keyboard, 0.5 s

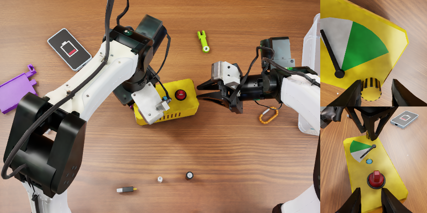R 109 791 295, -90 42 6, 7 -1 100, 20. L -49 826 302, -1 100 -1, -79 -1 -61, 29. Camera 906, 1 95 31, 100 -1 0

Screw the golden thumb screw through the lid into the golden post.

R> x1 L> d1 s1 x1
